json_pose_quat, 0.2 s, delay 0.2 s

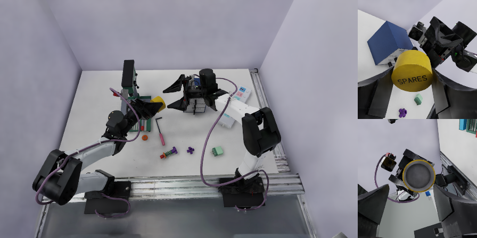R 332 21 260, 14 97 -22, -29 -17 -94, 80. L 311 76 246, 77 -63 9, -46 -45 77, 64. Camera -184 -2 954, 51 -2 -86, -3 -100 1
{"right": {"position": [0.332, 0.021, 0.260], "rotation": [0.623, -0.765, 0.157, 0.037], "gripper": 0.080}, "left": {"position": [0.311, 0.076, 0.246], "rotation": [0.521, 0.672, 0.063, 0.523], "gripper": 0.064}}

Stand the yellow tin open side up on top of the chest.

{"right": {"position": [0.318, 0.022, 0.253], "rotation": [0.627, -0.763, 0.142, 0.068]}, "left": {"position": [0.312, 0.076, 0.247], "rotation": [0.522, 0.669, 0.063, 0.525], "gripper": 0.023}}
